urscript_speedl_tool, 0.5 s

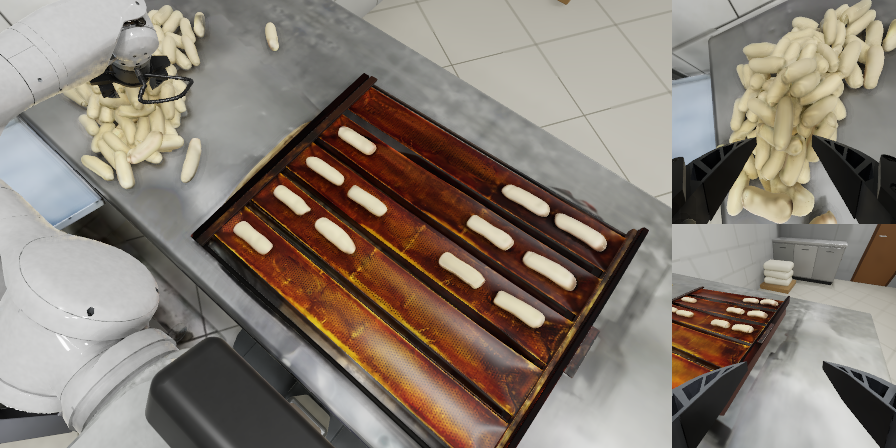R 402 544 -154, 27 59 76, 94 -1 -33, 89. L -430 668 592, -40 88 26, 82 21 54, 77. Camera 787, 0 92 39, 100 0 0

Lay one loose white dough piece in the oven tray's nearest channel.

speedl(in_tool([0.000, 0.000, 0.000, 0.00, 0.00, 0.00]), a=5) # right
rq_move(1) # right
speedl(in_tool([0.003, -0.001, 0.047, -0.01, 0.00, 0.02]), a=5) # left
rq_move(129) # left
